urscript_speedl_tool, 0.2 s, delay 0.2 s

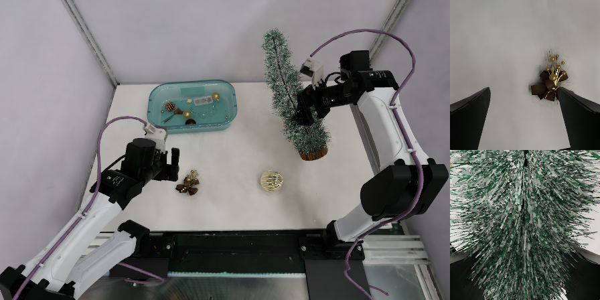R 221 600 481, -64 67 38, 64 19 74, 75. L -217 701 358, 13 67 73, 98 0 -18, 83. Camera 855, -2 86 51, 100 3 0

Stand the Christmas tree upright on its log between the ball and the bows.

speedl(in_tool([0.017, -0.121, 0.055, 0.21, 0.34, -0.18]), a=5) # right
rq_move(149) # right
speedl(in_tool([0.000, 0.000, 0.000, 0.00, 0.00, 0.00]), a=5) # left
rq_move(1) # left
